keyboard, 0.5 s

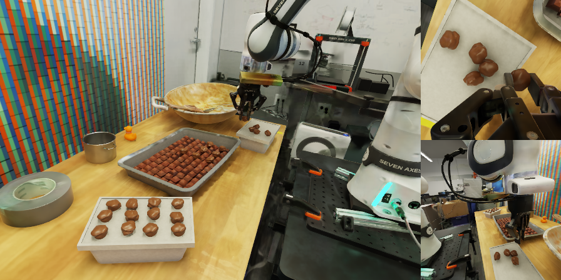R 157 297 847, 0 100 0, -100 0 -9, 20. Camera 414, 4 43 90, 100 -9 0

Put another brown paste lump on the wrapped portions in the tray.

> a65 f3 s37 q8 x1
